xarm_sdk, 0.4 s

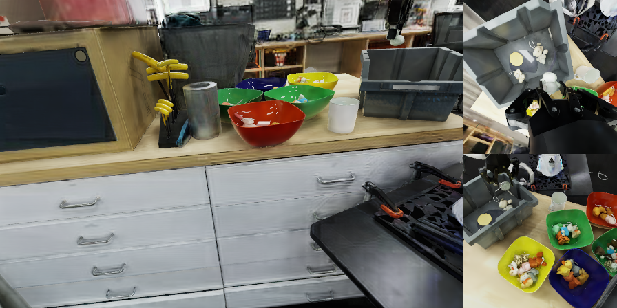R 438 -209 239, 3 3 -100, -36 93 2, 47. Camera -97 579 312, 81 -33 -48, -41 -91 -8
arm.set_servo_cartesian([438.4, -209.4, 239.3, 179.0, 2.1, -158.9])
arm.set_gripper_position(452)

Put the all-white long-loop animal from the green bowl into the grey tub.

arm.set_servo_cartesian([428.6, -215.8, 113.6, 179.9, -0.2, -158.2])
arm.set_gripper_position(72)
